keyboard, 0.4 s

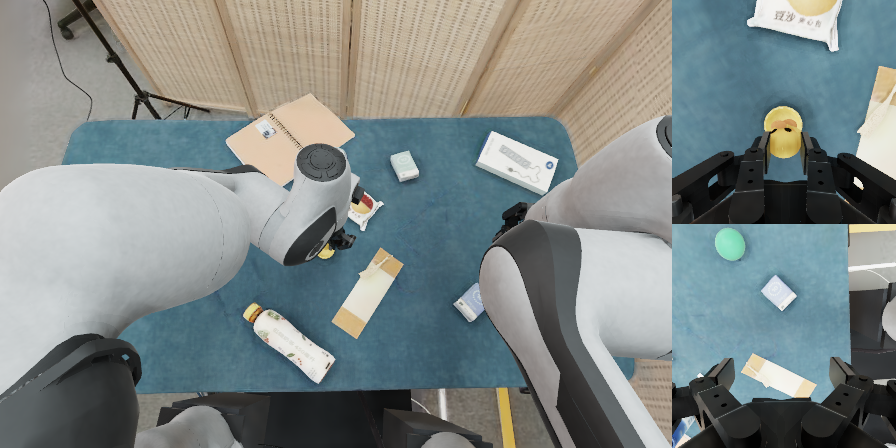R 262 532 144, 1 100 1, -10 1 -100, 85. L -11 757 268, 1 100 0, 89 -1 -46, 26. Camera 840, 2 93 38, 100 -2 0

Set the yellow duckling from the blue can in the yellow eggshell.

L> f16 x26
